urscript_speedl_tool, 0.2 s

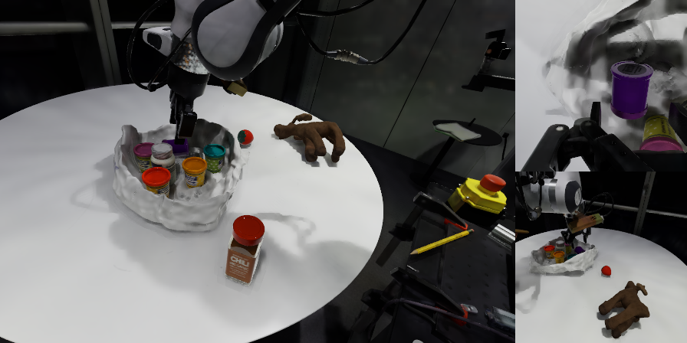R -147 290 522, -24 96 13, 38 22 -90, 64. Camera 366, 8 58 81, 99 -14 0

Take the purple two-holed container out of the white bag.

speedl(in_tool([-0.012, -0.012, 0.052, -0.01, -0.02, -0.04]), a=5)
rq_move(61)
